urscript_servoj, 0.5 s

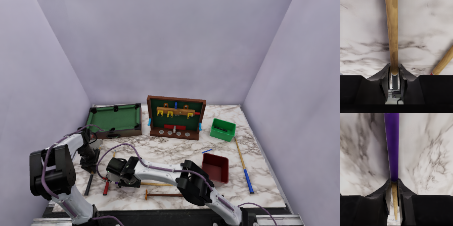R joints 70 136 115 -53 3 -18, 187 151 18, 13 22 -97, 99 -6 12, 13. L joints 17 103 64 -51 0 15, 258 395 18, -2 1 -100, 3 -100 -1, 13. Camera -96 -5 840, 68 -2 -73, -2 -100 1
servoj([1.2218, 2.3806, 2.0037, -0.9308, 0.0603, -0.3151]) # right
rq_move(218) # right
servoj([0.2922, 1.8036, 1.1190, -0.8899, -0.0022, 0.2590]) # left
rq_move(218) # left

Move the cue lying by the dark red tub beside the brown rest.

servoj([1.2218, 2.3806, 2.0123, -0.9364, 0.0604, -0.3151]) # right
rq_move(162) # right
rq_move(255) # left
